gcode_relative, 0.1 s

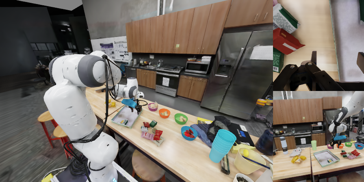R 450 65 130, 2 -2 -100, 9 100 -1, 67. Camera -127 -335 701, 75 49 -44, 52 -85 -5

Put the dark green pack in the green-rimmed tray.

G91 G1 X5.2 Y-13.2 Z2.3 A0.0 B0.1 C-1.1 S67.0
